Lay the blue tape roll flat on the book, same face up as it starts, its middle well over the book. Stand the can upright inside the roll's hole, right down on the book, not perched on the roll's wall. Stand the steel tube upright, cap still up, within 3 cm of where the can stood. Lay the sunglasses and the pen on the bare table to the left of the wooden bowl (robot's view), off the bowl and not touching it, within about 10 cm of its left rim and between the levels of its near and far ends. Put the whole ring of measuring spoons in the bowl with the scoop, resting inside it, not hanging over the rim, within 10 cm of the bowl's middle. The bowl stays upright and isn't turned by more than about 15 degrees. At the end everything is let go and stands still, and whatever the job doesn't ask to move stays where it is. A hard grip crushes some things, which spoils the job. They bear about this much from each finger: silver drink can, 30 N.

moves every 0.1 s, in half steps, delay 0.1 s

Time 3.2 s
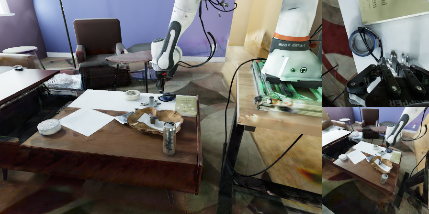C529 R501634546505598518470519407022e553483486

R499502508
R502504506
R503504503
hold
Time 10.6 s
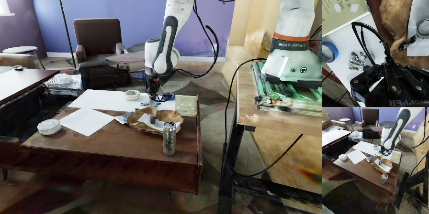C529 R488629504497599515446511416005e545473463

R454472330490526501495
R454474330490526501495
R455476329490526501495
R454486330490524501495
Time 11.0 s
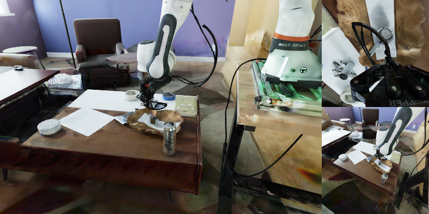C529 R479627479495599512435506424005e543471448

R451498330490522498495
R451526345490520498495
R452556361493518498495
R461592401496514498495
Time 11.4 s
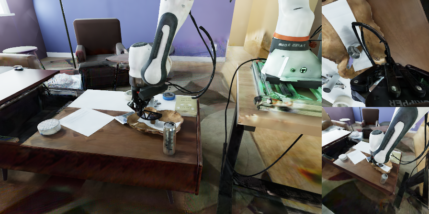C529 R473626453494599508427501432005e543472435

R470622433496512498495
R477622467497508497495
R481610487
R480584496
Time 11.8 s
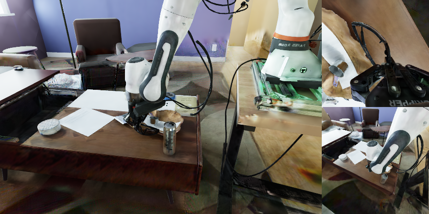C529 R471640442493599508423500436005e544485429

R480560496
R482540492
R485530492
R488524492
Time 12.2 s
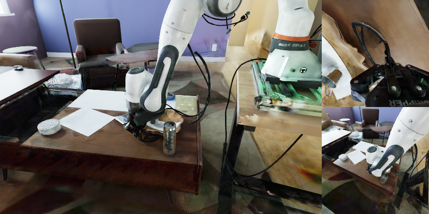C529 R470649443493599509423500436005e544495430

R490522495
R493516495
R495512494
R496508496
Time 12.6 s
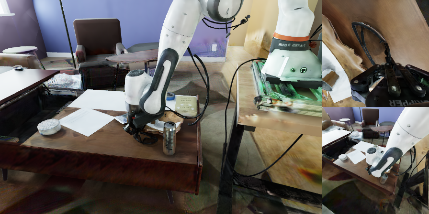C529 R469651443493599509423500436005e545498430

R496506496496500496495
R498506494496500496495
R498506494496500496495
R498506494
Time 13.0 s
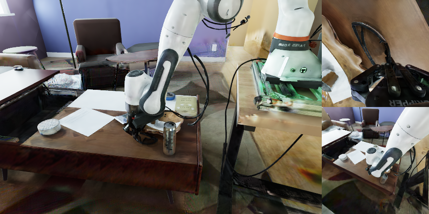C529 R469651442493599508423500436005e545499430

R497504497
R499504496
R500502494
R500502494
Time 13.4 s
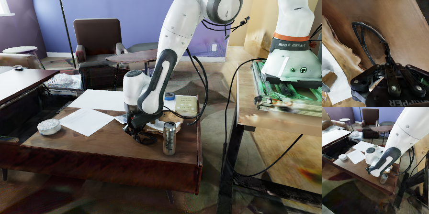C529 R468652443494600508422500437005e545500431

R502500496
hold
hold
hold
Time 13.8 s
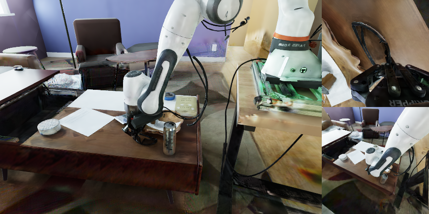C529 R468652442494600507422500437005e545500431

hold
R501498501500498500519
R501498501500498500519
R500498500500500500517
R500498500500500500507
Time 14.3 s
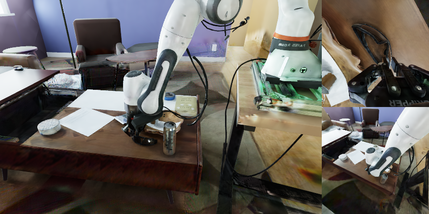C529 R468652442494600507423500436021e545500431

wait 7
R501486499
R501474499
R506446498
R511422501500502500500
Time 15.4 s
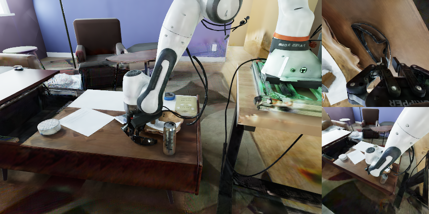C529 R467651442494600507423500436024e545498431

R527406521501506499500
R540398542501508499500
R561410585501514499500
R579426620501518499500
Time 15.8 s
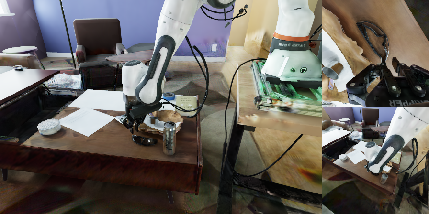C529 R468640445494600507421500438024e543488432

R591450649500522500500
R594468660500526500500
R592482659499528501500
R587490656499530501500
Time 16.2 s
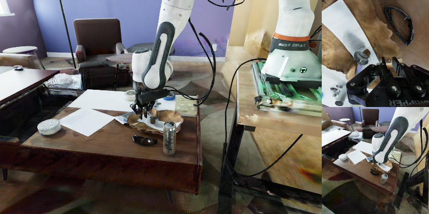C529 R479634466497600508415501447024e542477442

R580494651498532504500
R576494649498532504500
R574496651500534503500
R573496652500534503500
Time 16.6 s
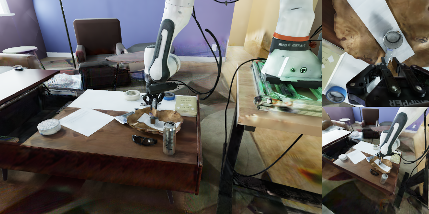C529 R490634488498600508409502458024e543475455

R571496653501534504500
R569498653501534504500
R569500653501534504500
R566504656501532504500
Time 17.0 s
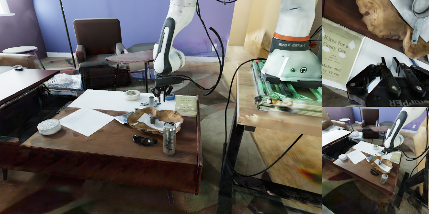C529 R503635515500600508403502476024e547475472

R563506658501530504500
R561512660500530503500
R563520658501526501500
R563526658500524500500
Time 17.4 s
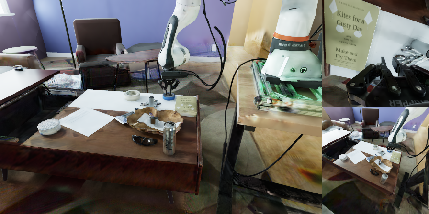C529 R513633538499600508400500490024e553475485

R555532644500520500500
R547536629500516500500
R530540594501510501500
R517546568503506500500
